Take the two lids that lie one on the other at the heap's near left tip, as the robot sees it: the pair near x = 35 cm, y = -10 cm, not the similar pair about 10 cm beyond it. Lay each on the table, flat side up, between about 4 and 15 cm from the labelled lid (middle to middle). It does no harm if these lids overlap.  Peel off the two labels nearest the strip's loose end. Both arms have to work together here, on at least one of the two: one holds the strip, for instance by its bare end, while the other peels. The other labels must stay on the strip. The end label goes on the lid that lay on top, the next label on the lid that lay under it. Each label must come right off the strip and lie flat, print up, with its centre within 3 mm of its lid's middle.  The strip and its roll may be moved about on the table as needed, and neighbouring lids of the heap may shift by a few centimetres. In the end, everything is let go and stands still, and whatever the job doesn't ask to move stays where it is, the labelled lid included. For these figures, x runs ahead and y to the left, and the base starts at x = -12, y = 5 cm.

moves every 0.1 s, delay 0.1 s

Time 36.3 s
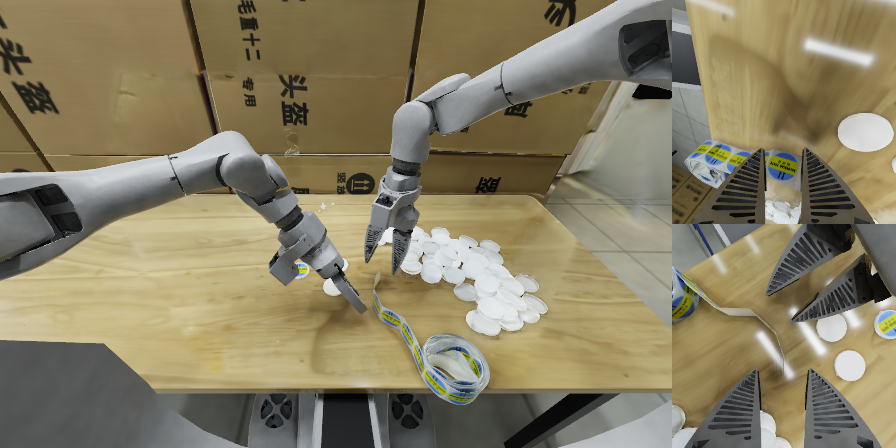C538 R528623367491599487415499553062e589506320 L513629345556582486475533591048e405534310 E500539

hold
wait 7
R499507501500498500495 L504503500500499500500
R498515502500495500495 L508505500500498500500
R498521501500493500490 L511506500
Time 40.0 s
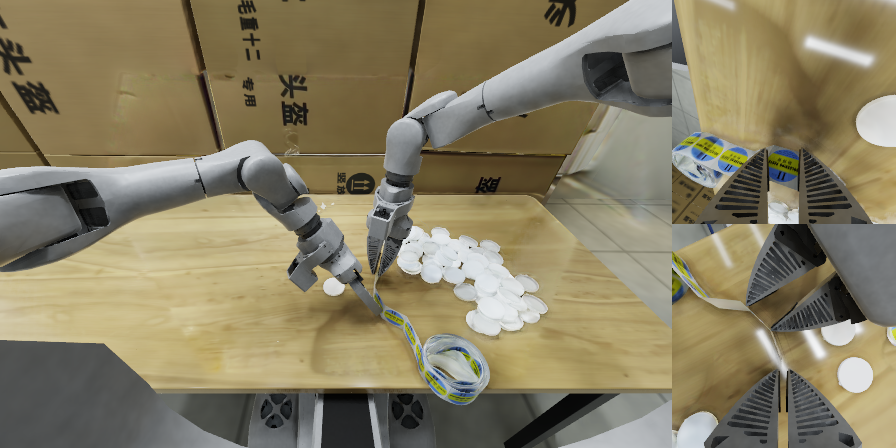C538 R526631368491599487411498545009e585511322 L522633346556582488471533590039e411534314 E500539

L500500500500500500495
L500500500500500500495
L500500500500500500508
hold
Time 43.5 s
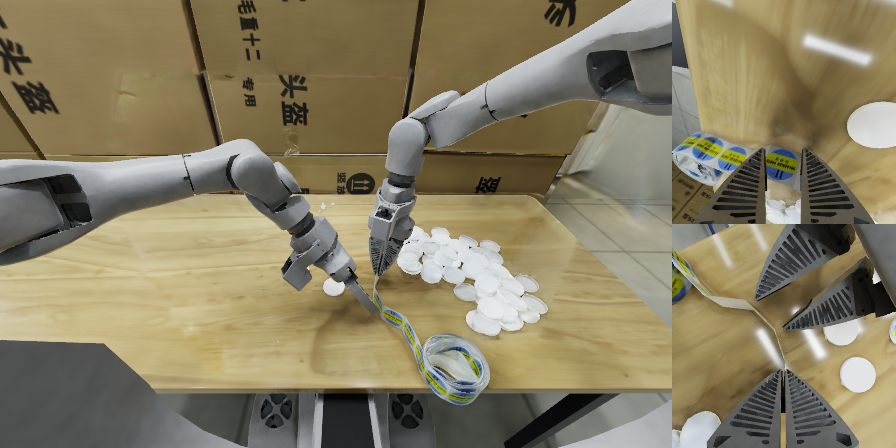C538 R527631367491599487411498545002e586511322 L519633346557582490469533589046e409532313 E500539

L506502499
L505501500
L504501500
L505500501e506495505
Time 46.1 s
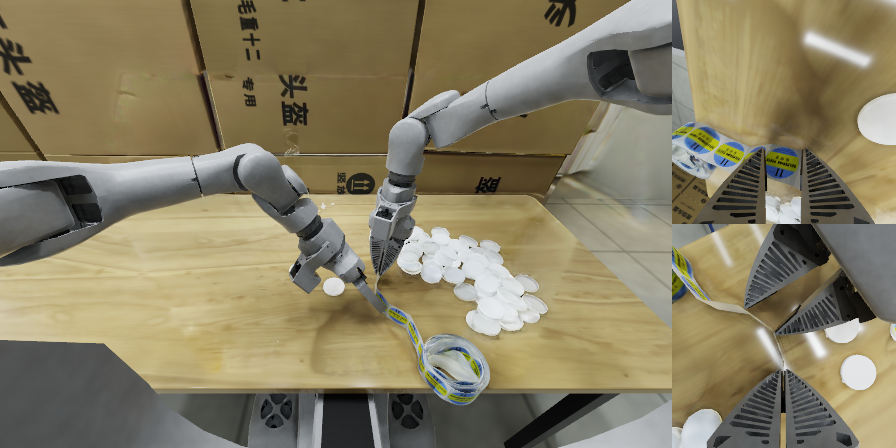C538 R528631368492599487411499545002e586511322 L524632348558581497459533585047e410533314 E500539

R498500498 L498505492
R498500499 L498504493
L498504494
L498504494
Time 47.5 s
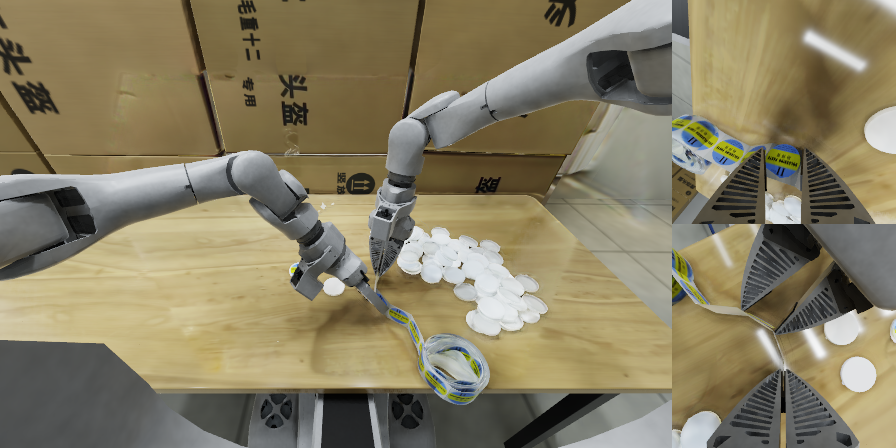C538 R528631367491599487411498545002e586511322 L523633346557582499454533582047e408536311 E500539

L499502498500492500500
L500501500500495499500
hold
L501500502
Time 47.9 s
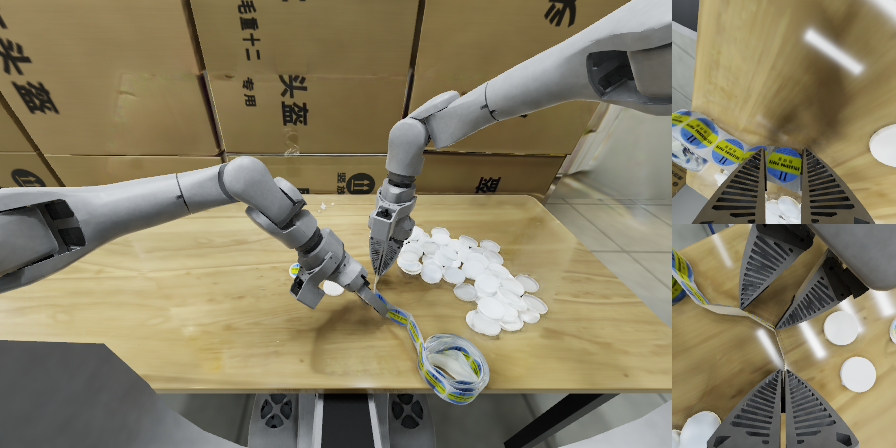C538 R528631367491599487411498545002e586511322 L523634345557582502448534579047e406538309 E500539

L501499503
L501499503
L500499503
L500499502
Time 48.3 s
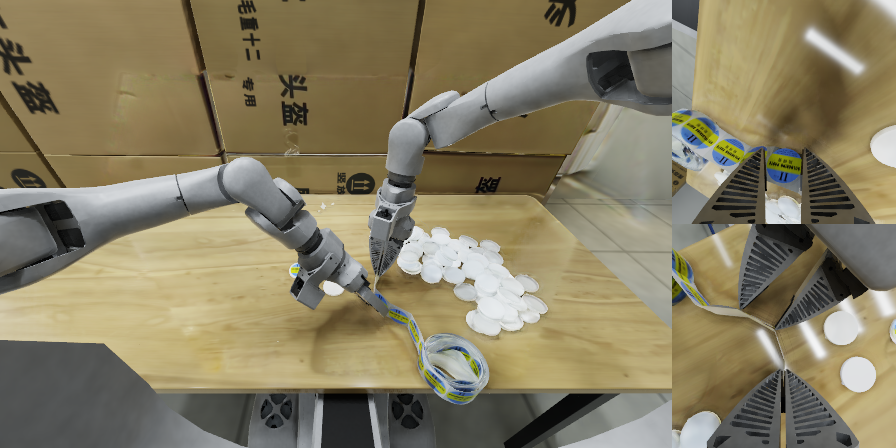C538 R528631367491599487411498545002e586511322 L523633345558582502448534579047e405538309 E500539

hold
hold
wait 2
L500500501501500501495
L500500501501500500495
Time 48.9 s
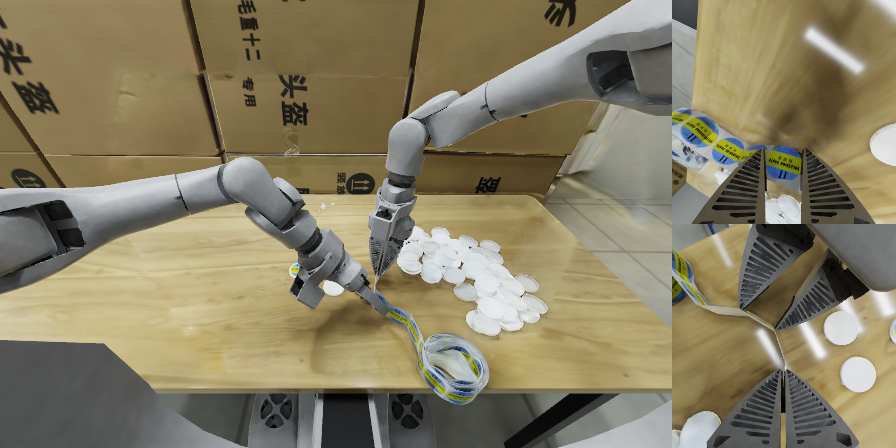C538 R528631367491599487411498545002e586511322 L523633345557582503448533579045e405538309 E500539

L500500499500500500495
L500500500500500500495
L500500499500500500495
L500500499500500500495
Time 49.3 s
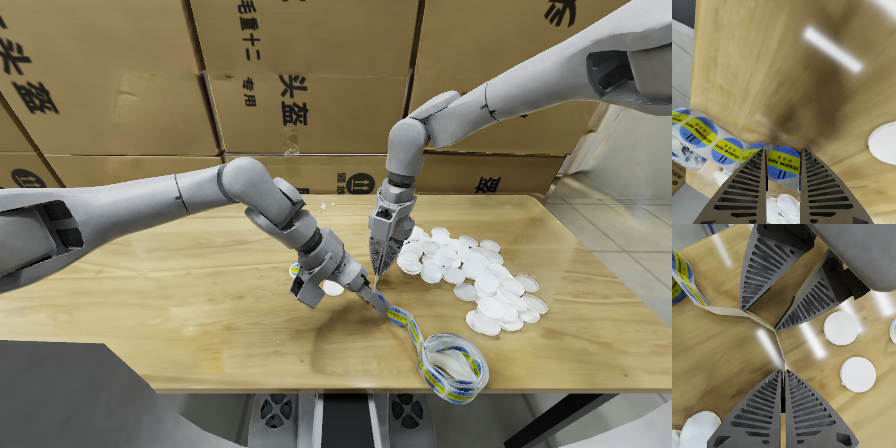C538 R527631367491599487411498545002e586511322 L523633345558582503448533579044e405538309 E500539

L500501500500500500508
hold
hold
hold
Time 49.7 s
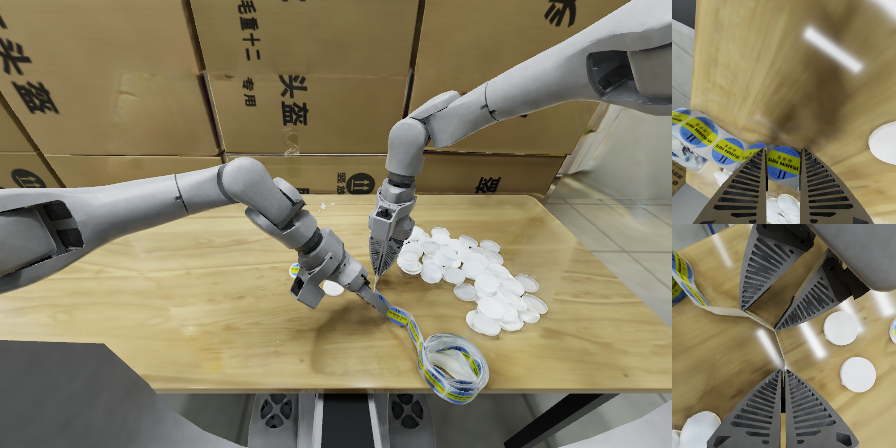C538 R527631367491599487411498545002e586511322 L523633345558582503448533579044e405538309 E500539

L497500498
L493500497
L490499496
L489498495
L493498497
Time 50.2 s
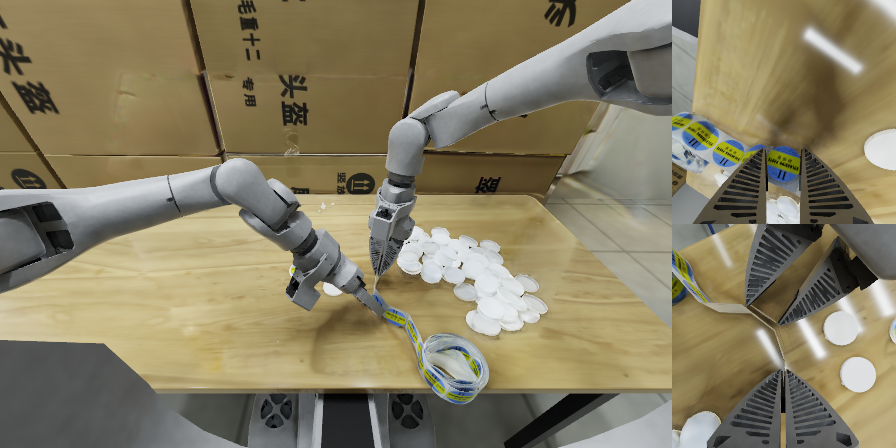C538 R527631367491599487411498545002e586511322 L520633344558582503448533579044e403537307 E500539

L494497498
L495496498
L494496497
L495497496
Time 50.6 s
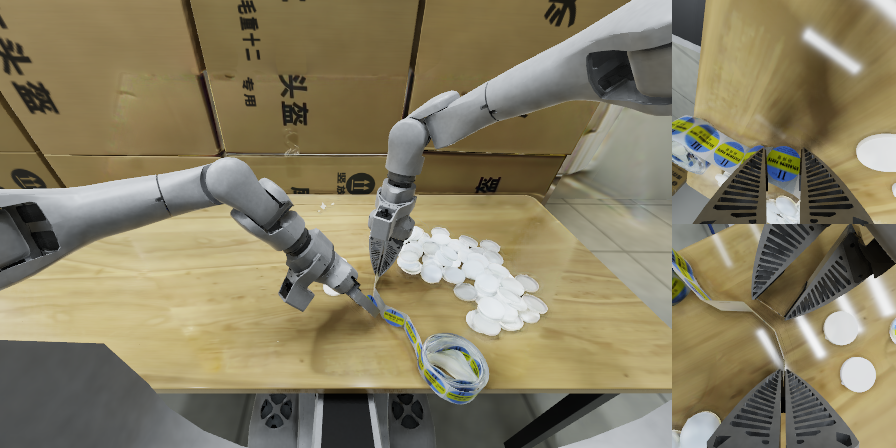C538 R527631367491599487411498545002e586511322 L518632344557582504448533579044e401536306 E500539

L495497495
L495497495
L495496495e496492499
L498497496e498493500
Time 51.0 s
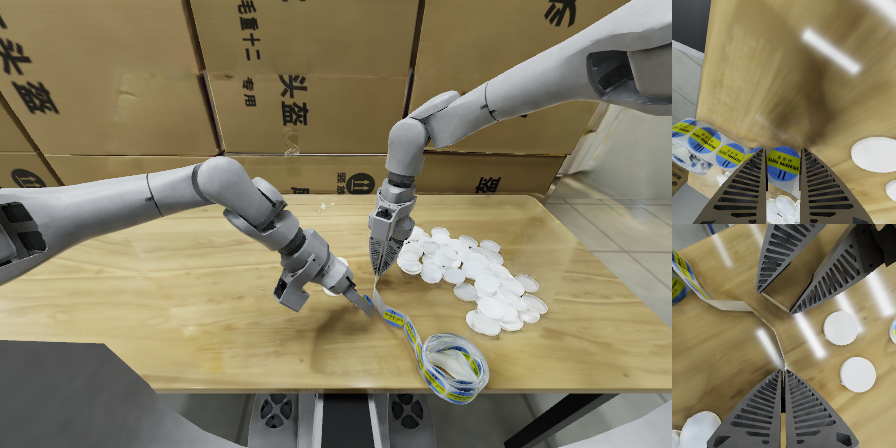C538 R527631367491599487411498545002e586511322 L515632342557582503448533579044e399535304 E500539

L500496501
L501497500
L501498499
L501498499
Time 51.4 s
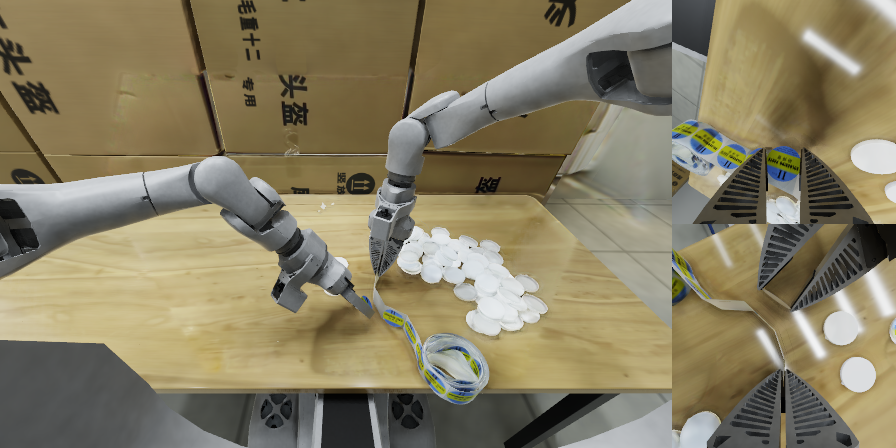C538 R527631367491599487411498545002e586511322 L515631342557582504448533579044e398534304 E500539

L501498499
hold
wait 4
L497498503494494499500
L493495506489487498500
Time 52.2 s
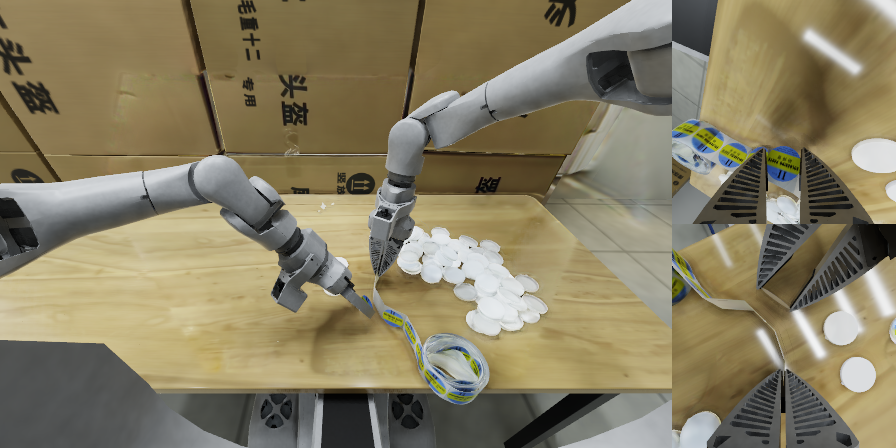C538 R527631367491599487411498545002e586511322 L516630340559581501447537576044e398533304 E500539

L487495514489484498500
L487496514489484498500
L487497512488483498500
L488497512488483498500
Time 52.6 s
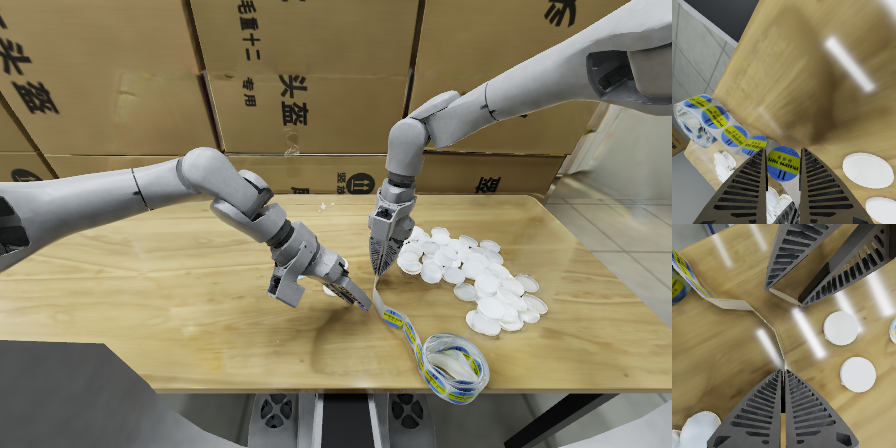C538 R527631367491599487411498545002e586511322 L512627344562579501434551555044e396533302 E500539

L488498513488484498500
L488499513488484499500
L489501512488484499500
L489501513488484498500
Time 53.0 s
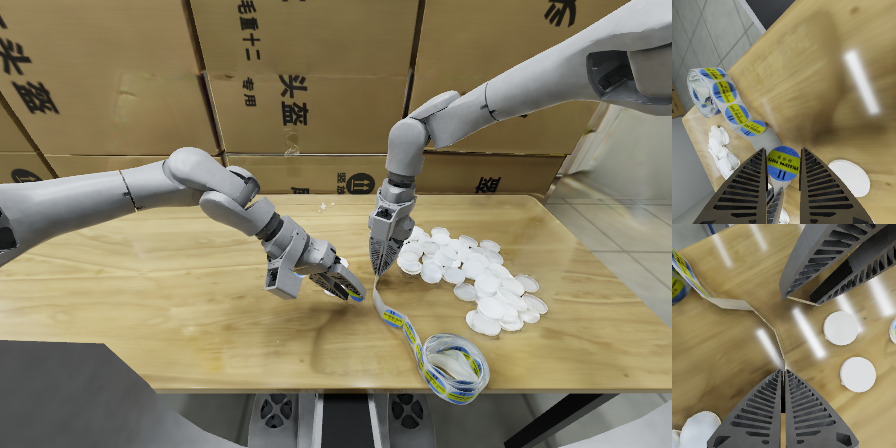C538 R527631367491599487411498545002e586511322 L509625348564577501427561529044e395532301 E500539

L490501513487484498500
L490502512487484499500
L491502512487484499500
L491502513487484498500
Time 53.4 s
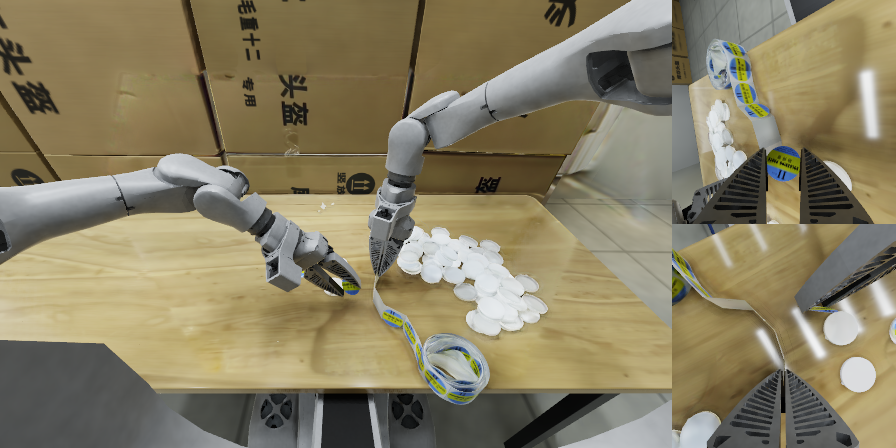C538 R527631367491599487411498545002e586511322 L507624352567574501426567501044e394532300 E500539

L491503513487484498500
L491504512487484499500
L492505512487485499500
L493505512487485498500
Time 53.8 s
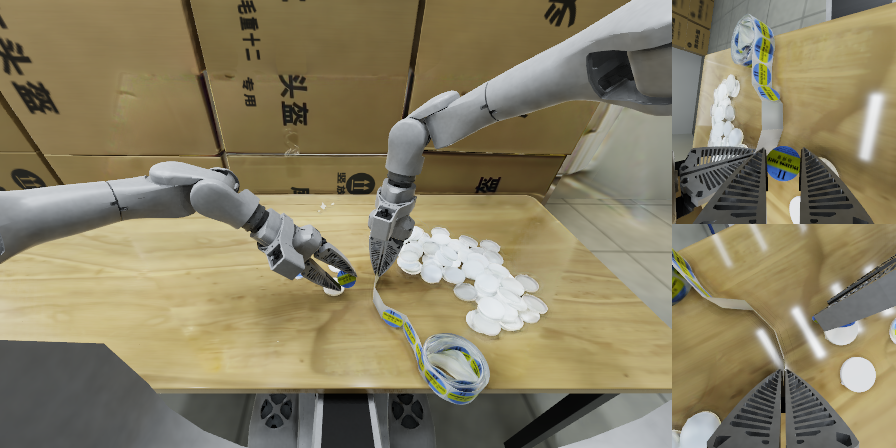C538 R527631367491599487411498545002e586511322 L505624357570572503432568472044e393532299 E500539

L493505511486485498500
L493505511486485499500
L493505512486485499500
L495505511486485498500
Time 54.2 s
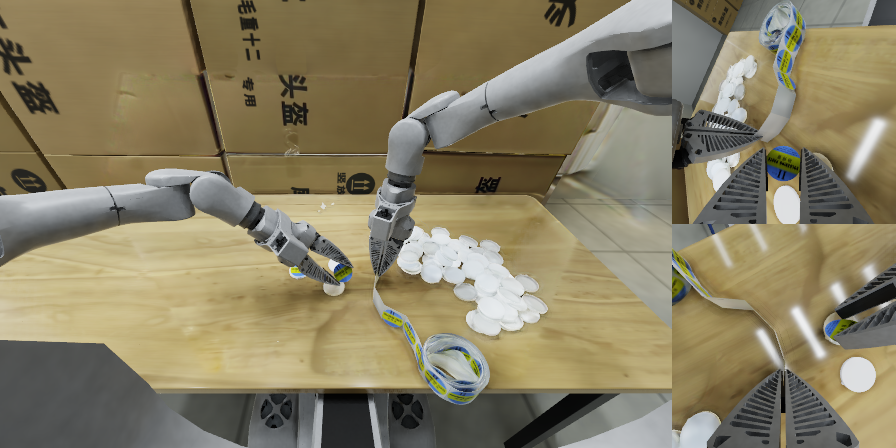C538 R527631367491599487411498545002e586511322 L503623361572569504443562446044e393533299 E500539

L495506511486485498500
L495506511486486498500
L496506511486486498500
L497505511486486498500e502508499
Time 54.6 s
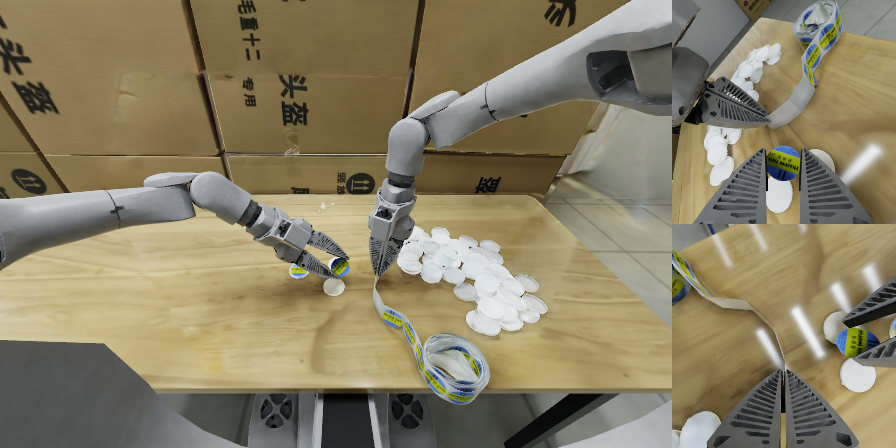C538 R527631367491599487411498545002e586511322 L503624367574567506459552425044e394534299 E500539

L497505511485486498500
L498507510485485498500
L498507511486485498500
L499504512486486497500
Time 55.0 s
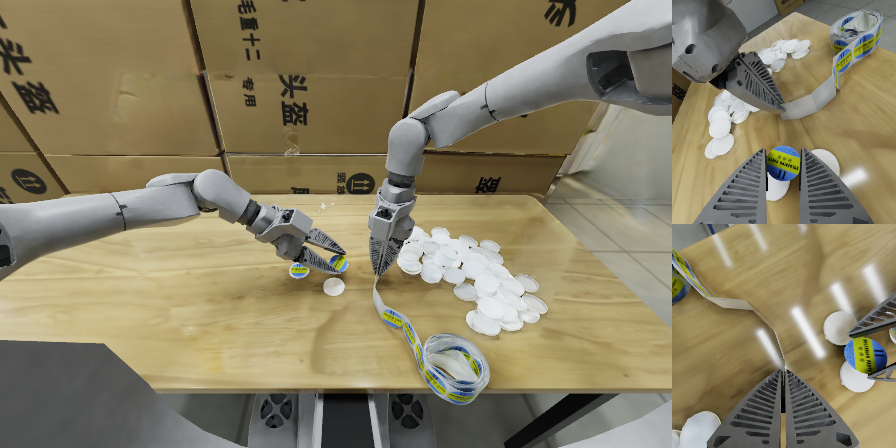C538 R527631367491599487411498545002e586511322 L502625371575566508478536409044e395536300 E500539

L500503513486486497500
L499504513486486498500
L499504512487487498500
L499503511489489498500
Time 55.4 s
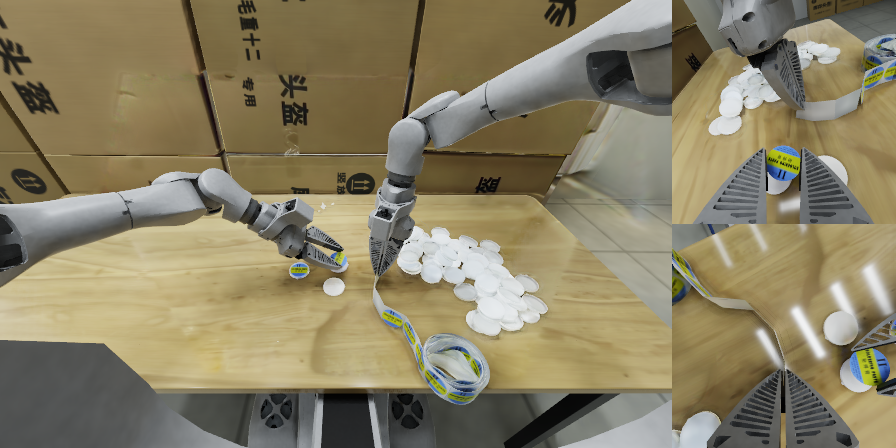C538 R527631367491599487411498545002e586511322 L502626376575565510498517402044e396537301 E500539

L499502510491491498500
L500501506495495499500
L500501506496496499500
L500500507495494499500
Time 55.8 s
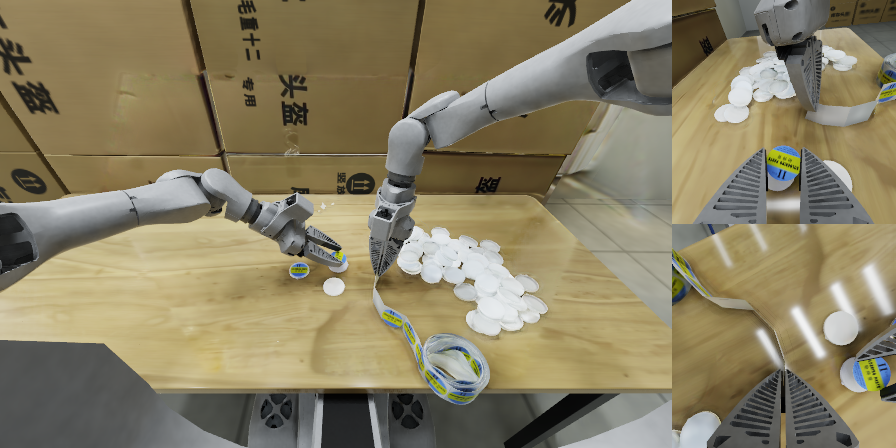C538 R527631367491599487411498545002e586511322 L502627379576564510507508401044e397537302 E500539

L500500508494493499500
L500500507494494499500
L500500507496495499500
L500499505498497499500
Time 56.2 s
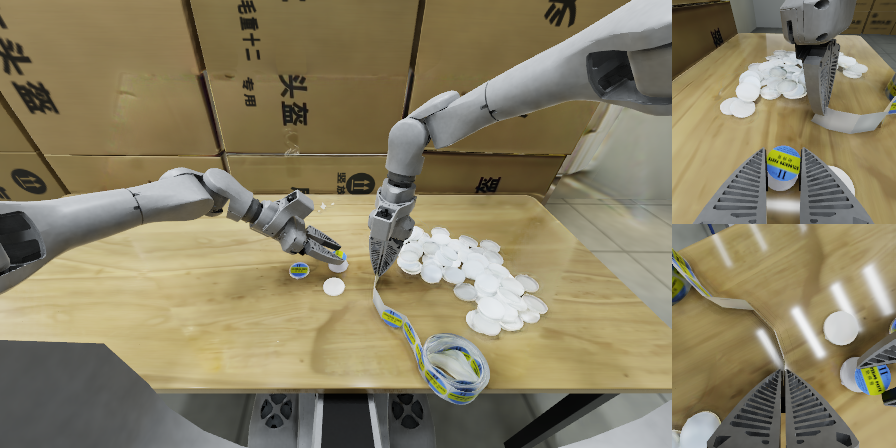C538 R527631367491599487411498545002e586511322 L502627381576564512516500401044e398538303 E500539

L500499502
hold
hold
hold
hold
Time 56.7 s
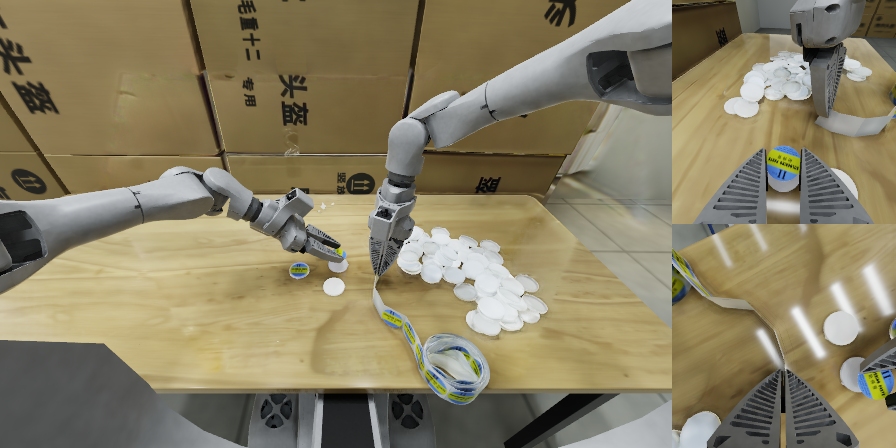C538 R527631367491599487411498545002e586511322 L502627382576564512517500401044e398538303 E500539

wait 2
L501506500
L501511500
L501512500
L500511499
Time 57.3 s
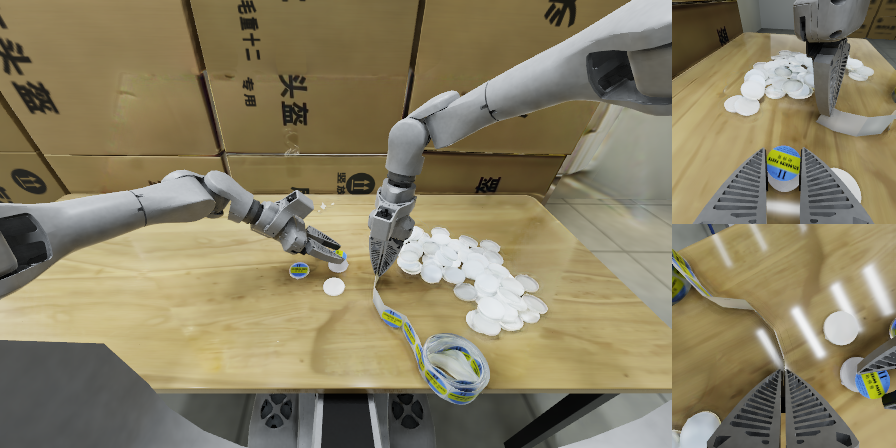C538 R527631367491599487411498545002e586511322 L502629382576564513517499402044e399539303 E500539

L500509499
L500509499
L500508499
L500508499
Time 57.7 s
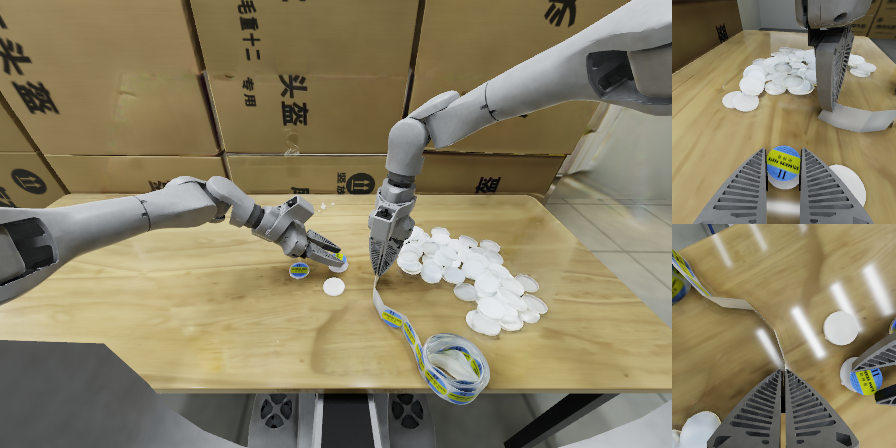C538 R527631367491599487411498545002e586511322 L502632382576564512517499401044e400540304 E500539

L500508499
L500507499
L500504499
L499503500
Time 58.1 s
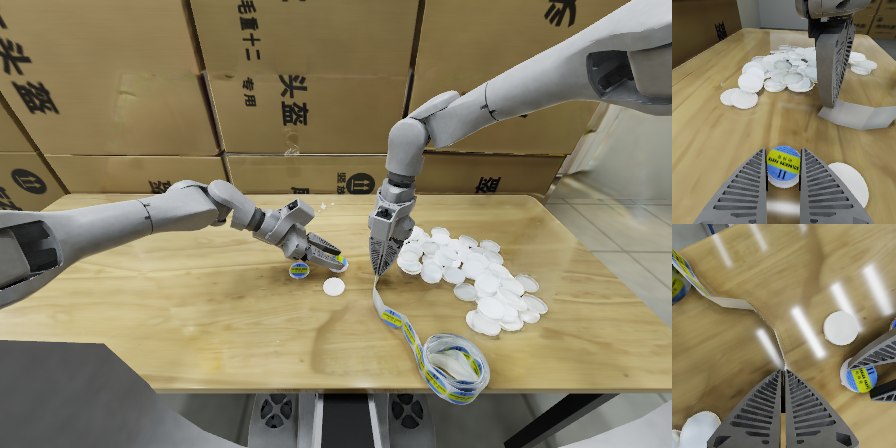C538 R527631367491599487411498545002e586511322 L502634382576563512517499401044e401541304 E500539

L499502500
L500502500
L500502499
hold
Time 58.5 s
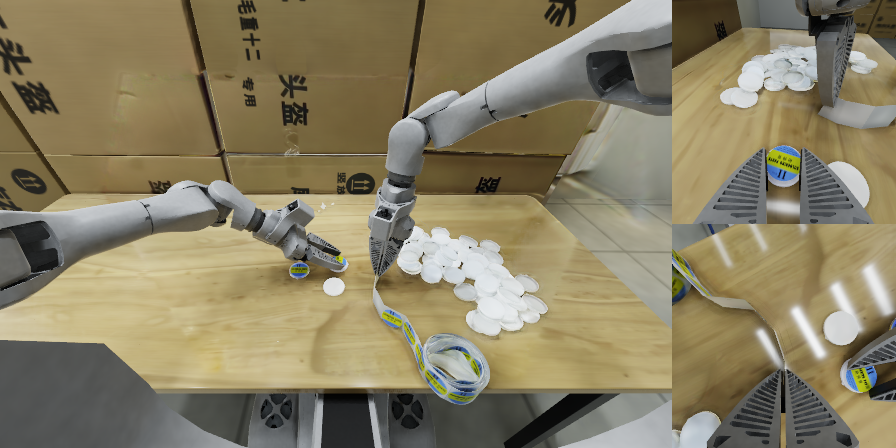C538 R527631367491599487411498545002e586511322 L502634382576564512517499401044e401541304 E500539

hold
hold
L500500500500500500514
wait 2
L500500500500500500495
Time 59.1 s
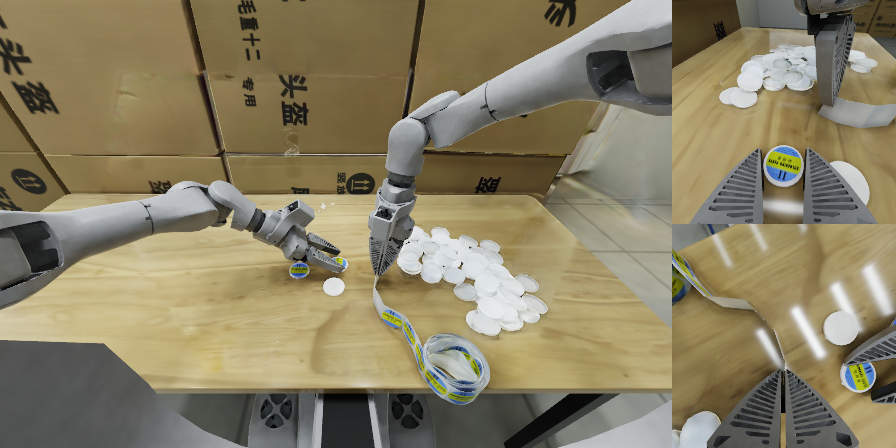C538 R527631367491599487411498545002e586511322 L502634382576564512517499401056e401541304 E500539

L500500500500500500495
L500500500500500500495
hold
hold
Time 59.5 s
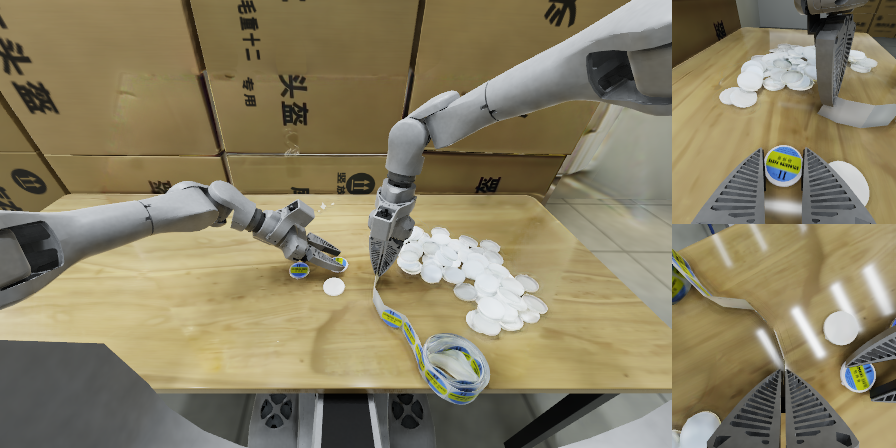C538 R527631367491599487411498545002e586511322 L502634382576564512517499401049e401541304 E500539

hold
L501495497499499500500
L501490494498498500500
L503493486494496499500
L504497481492494499500
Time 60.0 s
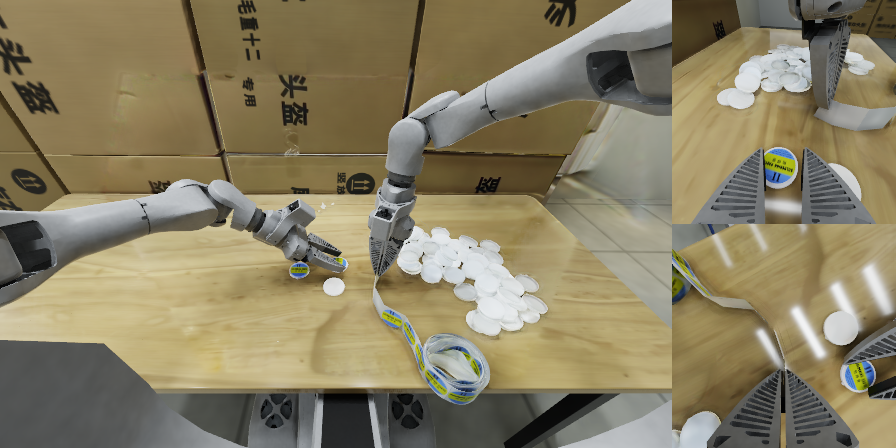C538 R527631367491599487411498545002e586511322 L503632379576564512519496402049e399541302 E500539

L502504486495496499500
L499506494
L500506499
L500506501
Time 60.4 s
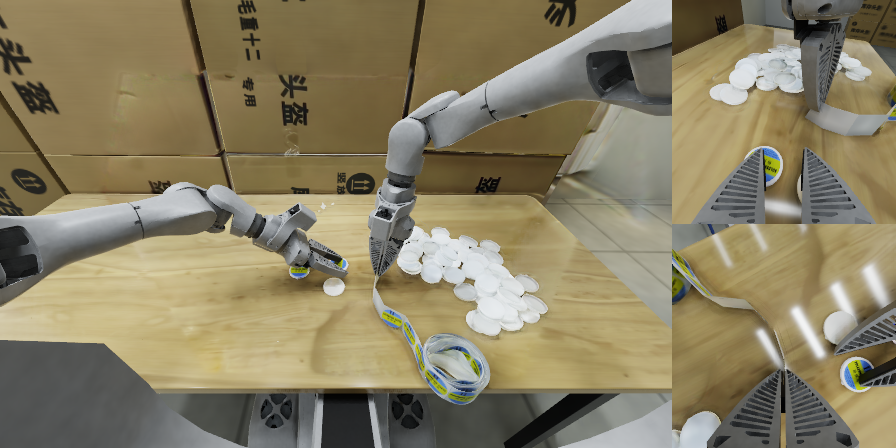C538 R527631367491599487411498545002e586511322 L504633375576564512522492403049e397540301 E500539

L499494499500500501500
L499482497501501501500
L499482492506507501500
L501487488511512501500
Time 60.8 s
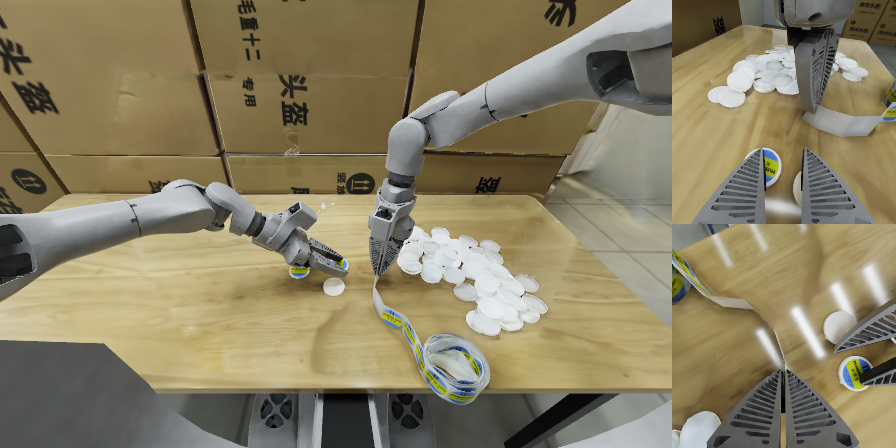C538 R527631367491599487411498545002e586511322 L504630374576564511518496402049e396539300 E500539

L502493482513515501500
L503493482513515501500
L503495481512515501500
L503496480512515501500
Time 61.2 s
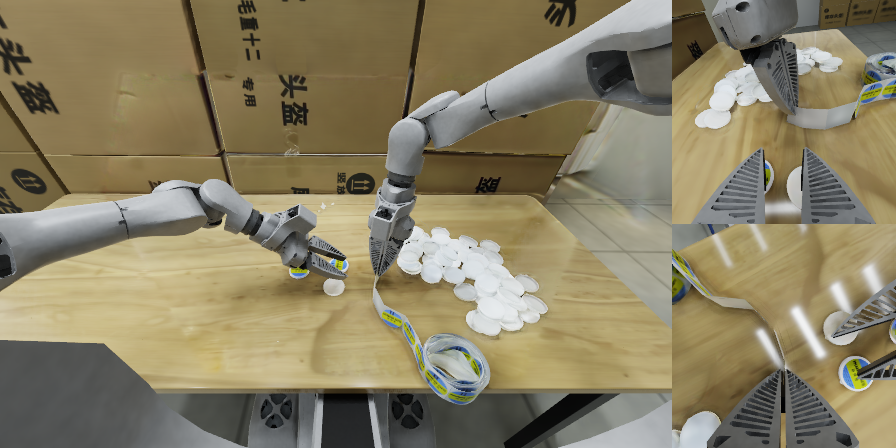C538 R527631367491599487411498545002e586511322 L505627367577564508498515401049e394538298 E500539

L503497480512515501500
L503497480512515501500
L504497481512515501500
L504498481512515501500e498504495
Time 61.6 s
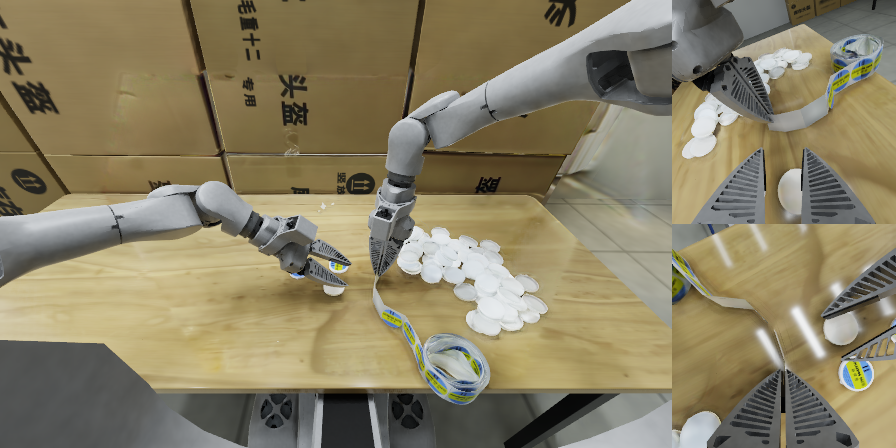C538 R527631367491599487411498545001e586511322 L506626361577564503477532408049e393538296 E500539

L504498481512515501500e498504495
L504500480512515501500
L504499481512515501500
L504498482512515501500
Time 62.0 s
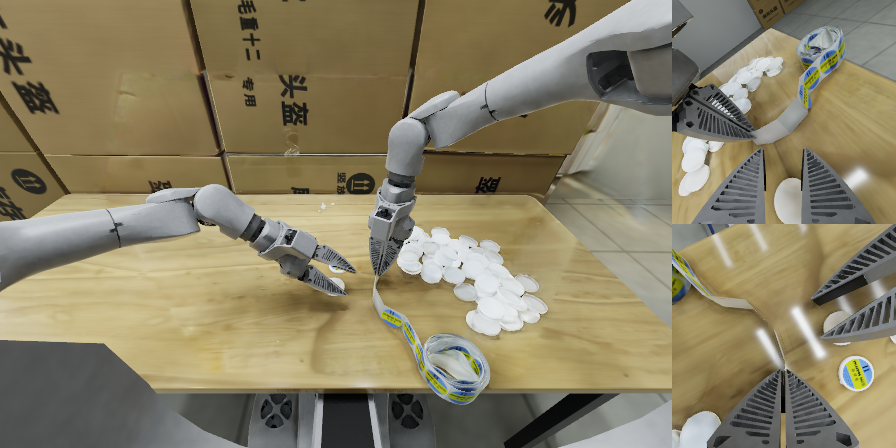C538 R527631367491599487411498545001e586511322 L507626354576565499458547422049e392538295 E500539

L505499483513515501500
L505498485513515500500
L506498485512515500500
L506498486512515500500
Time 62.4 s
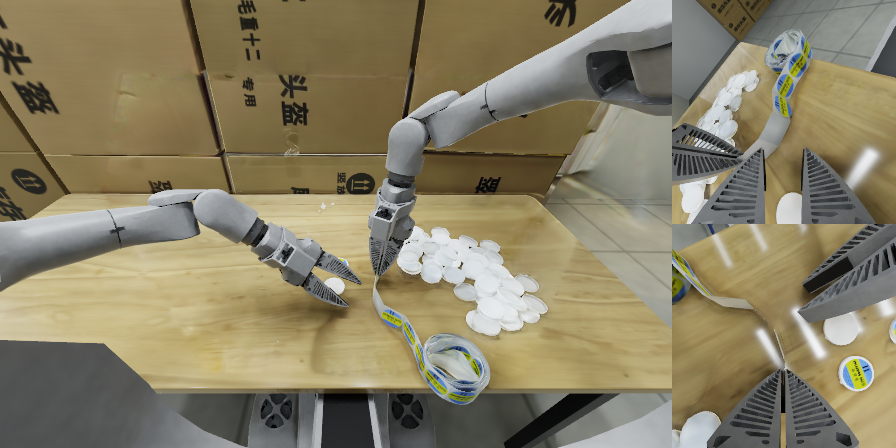C538 R527631367491599487411498545001e586511322 L509626346574567494443558442049e392538296 E500539

L506498488512515500500
L506498488512515501500
L507498489513515501500
L508498489513516500500
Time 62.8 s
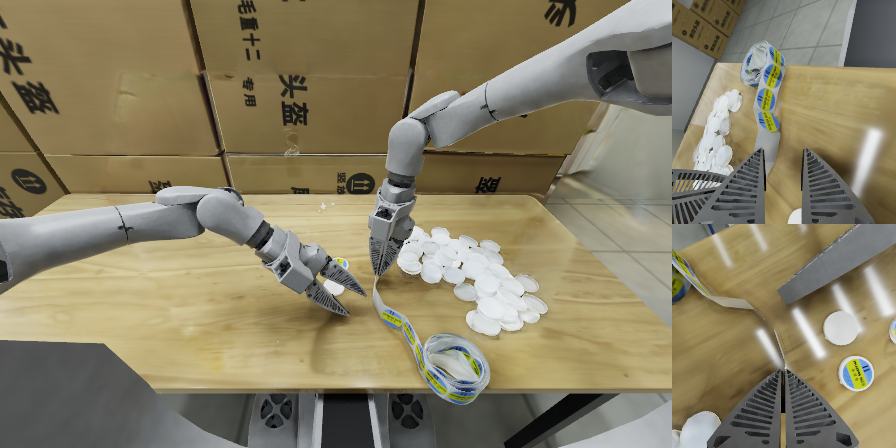C538 R527631367491599487411498545001e586511322 L510627341571569490432565466049e394539298 E500539

L509497489512516500500
L509498491512515500500
L510498492512515500500
L511499490512516500500
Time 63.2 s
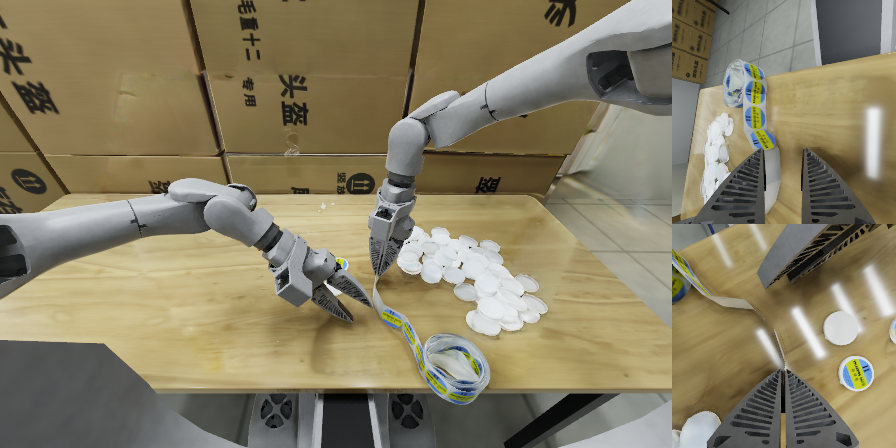C538 R527631367491599487411498545001e586511322 L513628336568572487427568493049e397540300 E500539

L512499491512516499500
L512499492512516499500
L512499493511514500500
L511499495509512500500
